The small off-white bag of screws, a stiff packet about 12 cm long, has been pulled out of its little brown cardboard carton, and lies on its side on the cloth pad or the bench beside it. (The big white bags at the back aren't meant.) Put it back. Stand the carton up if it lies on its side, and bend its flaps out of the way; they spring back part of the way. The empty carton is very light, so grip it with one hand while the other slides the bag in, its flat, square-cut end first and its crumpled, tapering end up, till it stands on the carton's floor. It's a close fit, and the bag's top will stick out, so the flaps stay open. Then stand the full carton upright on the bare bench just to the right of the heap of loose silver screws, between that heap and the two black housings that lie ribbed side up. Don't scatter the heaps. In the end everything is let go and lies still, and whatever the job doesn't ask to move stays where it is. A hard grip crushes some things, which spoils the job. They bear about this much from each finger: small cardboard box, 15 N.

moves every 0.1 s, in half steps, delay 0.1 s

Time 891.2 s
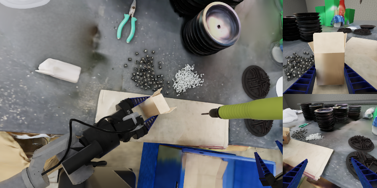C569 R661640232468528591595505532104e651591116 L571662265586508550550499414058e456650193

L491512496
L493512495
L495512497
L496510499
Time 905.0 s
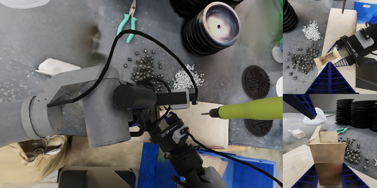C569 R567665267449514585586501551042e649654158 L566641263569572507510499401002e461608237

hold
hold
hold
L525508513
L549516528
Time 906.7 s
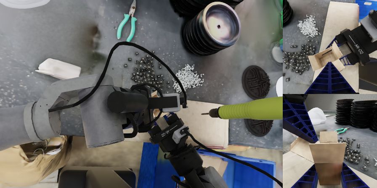C569 R567665267449514585586501551042e649654158 L565652261569572507511499401002e459613235

L486506491
L522496509
L550496522
L554494515
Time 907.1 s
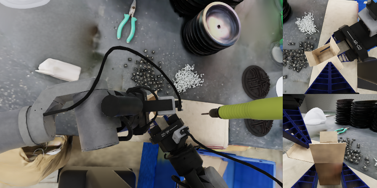C569 R567665267449514585586501551042e649654158 L566653261569572506510499401002e458614234

L544500503
L535502482
L530502469
L517498474
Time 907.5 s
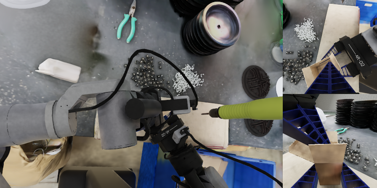C569 R567665267449514585586501551042e649654158 L574653260569572507511499401002e465615239

L504496489
L480470500
L460446505
L448446513504492491500
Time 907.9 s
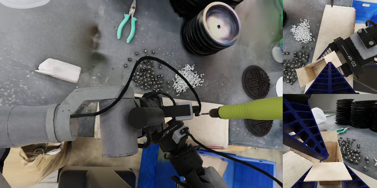C569 R567665267449514585586501551042e649654158 L573650257569572506510498401002e464614238

L448466515505486485500
L453484508503488487500
L466488505502492489500
L473492508502492489500
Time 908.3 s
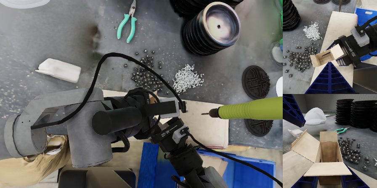C569 R567665267449514585586501551042e649654158 L564643259574566513518500402002e453610230

L475496507502492491500
L477498507503492493500
L483498506501494494500
L485498505501496494500
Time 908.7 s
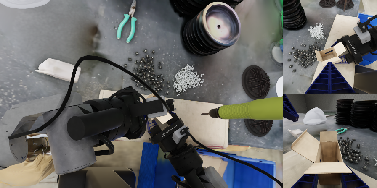C569 R567665267449514585586501551042e649654158 L559642261577561518523499403002e447610223

L486498503501496496500
L488500503501496496500
L491498504
L489500504502496498500
